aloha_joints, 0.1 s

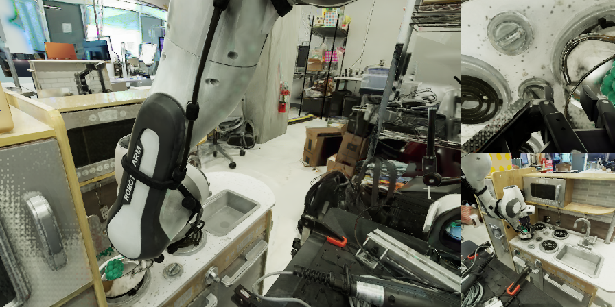R joints 27 59 -12 -101 6 174 29, 658 155 66, 27 -6 -96, 22 98 0, 30. Camera 191 367 529, 61 -70 -37, -75 -66 3
[0.464, 1.036, -0.202, -1.767, 0.109, 3.033, 0.500, 0.36]

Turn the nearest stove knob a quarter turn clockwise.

[0.474, 0.944, -0.213, -1.836, 0.101, 3.003, 0.485, 0.37]
